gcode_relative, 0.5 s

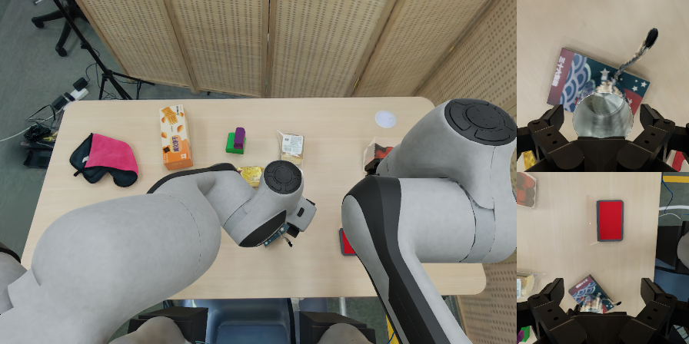R 324 -244 305, -2 -2 -100, -100 -3 2, 85. L 345 -55 89, 0 0 -100, -86 51 -1, 85. Camera 163 -15 879, 37 1 -93, 3 -100 0

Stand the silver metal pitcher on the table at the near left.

T2 G91 G1 X0.4 Y-0.3 Z-3.6
